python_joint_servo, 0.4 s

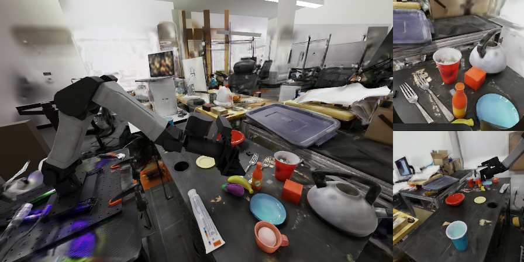R joints -27 129 83 24 0 0, 541 -277 101, 83 -42 -37, -46 -89 0, 62. Camera 267 -546 419, 39 82 -42, 88 -47 -9
arm.servo_j([-0.473, 2.243, 1.441, 0.424, -0.001, 0.004])
arm.gripper.move(0.062)

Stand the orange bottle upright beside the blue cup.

arm.servo_j([-0.480, 2.519, 1.709, 0.420, -0.008, 0.002])
